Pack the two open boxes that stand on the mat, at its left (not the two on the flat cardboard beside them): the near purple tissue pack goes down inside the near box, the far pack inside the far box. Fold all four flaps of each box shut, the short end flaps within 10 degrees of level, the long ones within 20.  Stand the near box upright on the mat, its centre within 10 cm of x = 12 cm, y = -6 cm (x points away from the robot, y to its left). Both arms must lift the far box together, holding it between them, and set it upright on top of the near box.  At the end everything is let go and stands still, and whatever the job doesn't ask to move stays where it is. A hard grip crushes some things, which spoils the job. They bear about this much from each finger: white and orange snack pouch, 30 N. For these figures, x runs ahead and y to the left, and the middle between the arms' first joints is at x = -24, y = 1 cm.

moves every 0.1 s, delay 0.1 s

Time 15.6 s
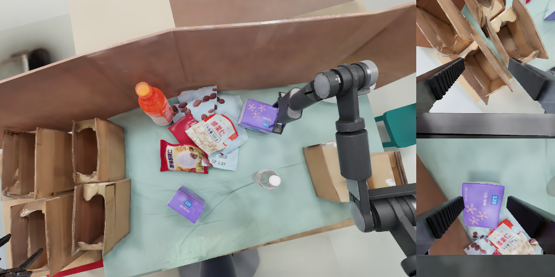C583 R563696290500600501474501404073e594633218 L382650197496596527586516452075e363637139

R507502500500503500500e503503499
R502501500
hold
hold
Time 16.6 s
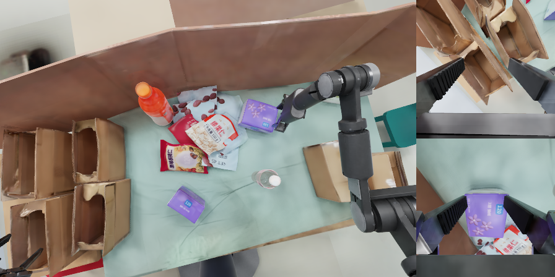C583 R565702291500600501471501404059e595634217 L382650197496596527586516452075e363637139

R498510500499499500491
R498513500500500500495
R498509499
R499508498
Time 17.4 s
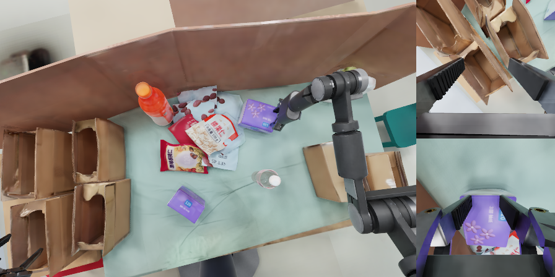C583 R565708291500600502472502404050e595635216 L382650197496596527586516452075e363637139

R510500497
R510501497
R509502498
R506502498
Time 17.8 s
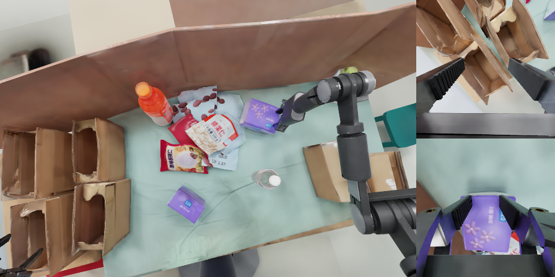C583 R568707290500600502472501404050e597637215 L382650197496596527586516452075e363637139

R505502498
R506502498
R506502498
R504502498
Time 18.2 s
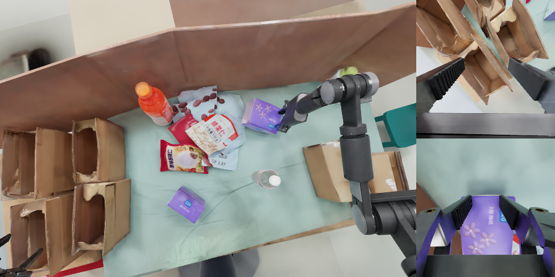C583 R570708290500600502472501404050e599638214 L382650197496596527586516452075e363637139

R504502498
R504502498
R504502499
R504502499
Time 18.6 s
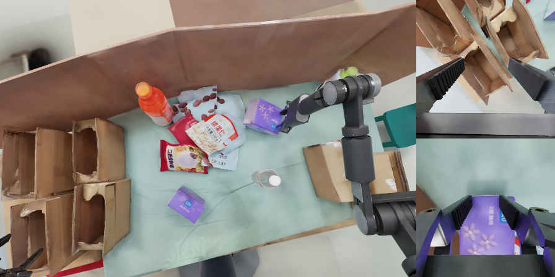C583 R572708289500600501472501404050e600639214 L382650197496596527586516452075e363637139

R503502498
R503502499
R503502499
R503502499
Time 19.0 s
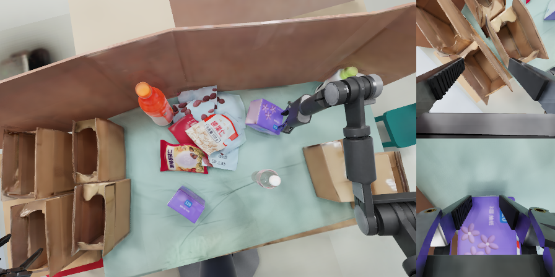C583 R573708289500600501472501404050e601639214 L382650197496596527586516452075e363637139

R502502498
R502502498
R502502499
R502502499
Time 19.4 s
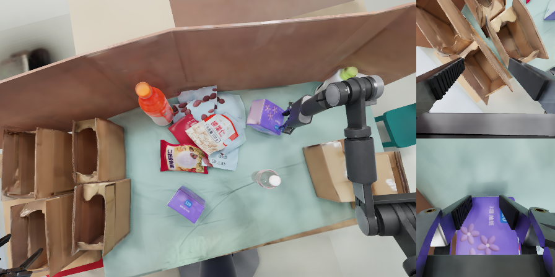C583 R574709288500600501472501404050e602640213 L382650197496596527586516452075e363637139

R502502499
R502502499
R502502498
R502502499
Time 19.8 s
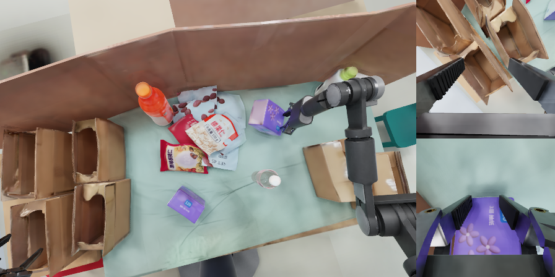C583 R575710288500600501472501404050e602640213 L382650197496596527586516452075e363637139

R502502499
R502502499
R501501499
hold
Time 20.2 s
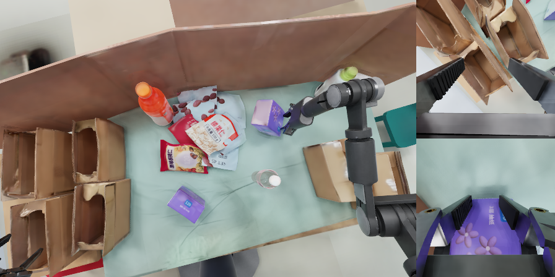C583 R576710287501600501472501404050e603640213 L382650197496596527586516452075e363637139

hold
hold
R502503499
R503505499
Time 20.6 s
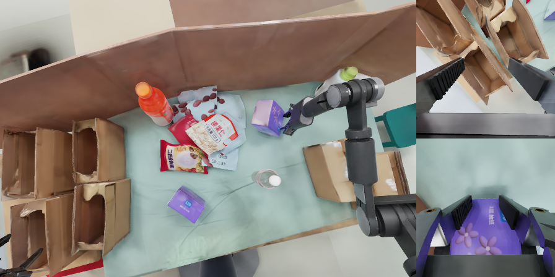C583 R576711287501600500472501404050e603641212 L382650197496596527586516452075e363637139

R504506499
R504506499
R504507498500500501500
R503507499501500503500
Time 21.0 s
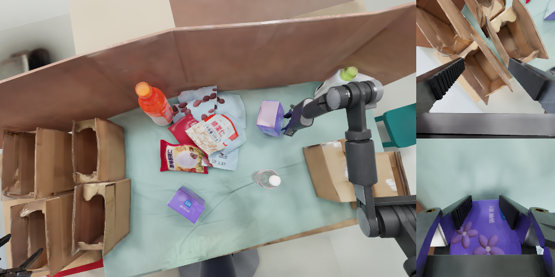C583 R577713287500600500472500404050e605642211 L382650197496596527586516452075e363637139

R504507499501500504500
R505508498501500505500
R505507498501501505500
R505507498501501505500
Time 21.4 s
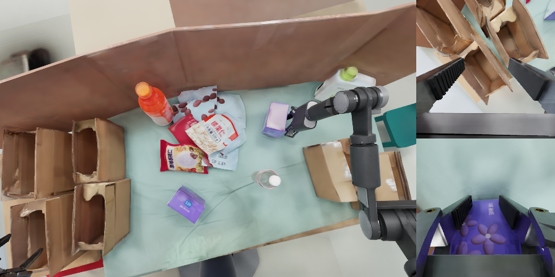C583 R578716286493600502472500404050e608645208 L382650197496596527586516452075e363637139

R505506499502500505500
R506506498502500505500
R506504498501500504500
R507503498
